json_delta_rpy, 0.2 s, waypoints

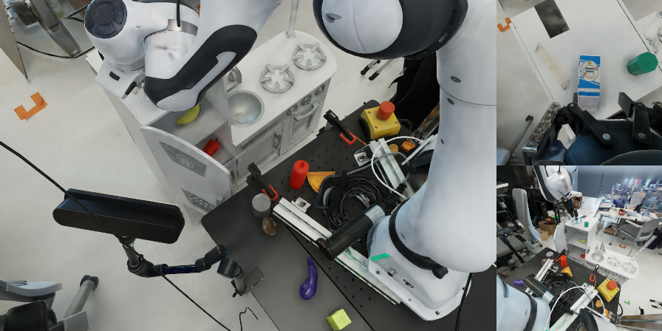R 626 239 510, 36 -17 -92, -40 -92 2, 69. Camera 20 368 1212, 37 -24 -90, -57 -82 -2

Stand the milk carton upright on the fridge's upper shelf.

{"arm": {"position": {"x": 22.5, "y": 2.1, "z": -29.5}, "rotation": {"roll": 0.2, "pitch": -0.9, "yaw": -0.7}}}
